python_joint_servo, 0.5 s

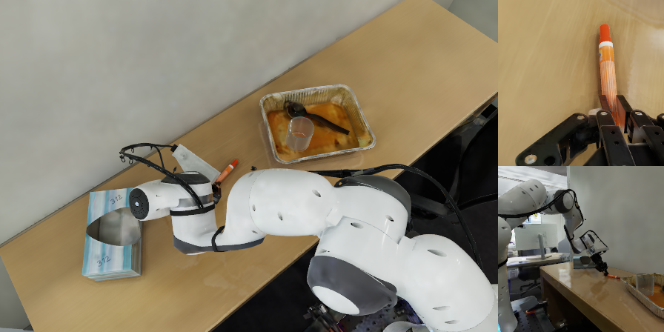R joints 16 49 6 -86 -50 115 -53, 679 105 17, 13 -63 -76, -98 -20 0, 15. Camera 280 311 974, 35 -30 -89, -64 -77 1
arm.servo_j([0.276, 0.860, 0.106, -1.496, -0.876, 2.015, -0.917])
arm.gripper.move(0.015)

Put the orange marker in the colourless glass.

arm.servo_j([0.163, 0.666, 0.178, -1.597, -0.758, 2.031, -1.066])
arm.gripper.move(0.000)
